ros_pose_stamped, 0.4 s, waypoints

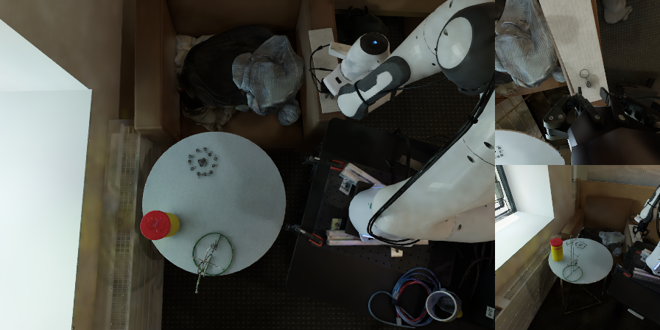R 190 -376 -41, 1 2 -100, -100 -8 -1, 49. Camera 370 111 1011, 4 -15 -99, -96 -29 0
pose: {position: {x: 0.1895, y: -0.3765, z: -0.0414}, orientation: {x: -0.735, y: 0.678, z: 0.001, w: 0.011}}
gripper: {position: 0.0493}

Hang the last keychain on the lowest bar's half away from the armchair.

pose: {position: {x: 0.1907, y: -0.3854, z: -0.0614}, orientation: {x: -0.749, y: 0.663, z: 0.002, w: 0.002}}
gripper: {position: 0.0497}
